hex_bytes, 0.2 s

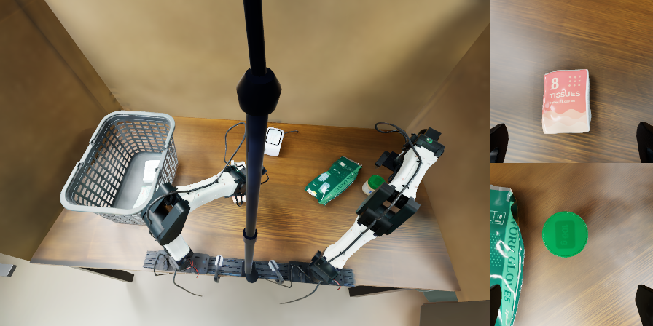R 575 772 455, 18 96 21, 74 1 -67, 101. L -11 865 437, -3 91 42, 99 -3 13, 86. Camera 979, 1 84 54, 100 -1 0

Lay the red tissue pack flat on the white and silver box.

8008008008008008000047FC8068017F77EE7FF27E
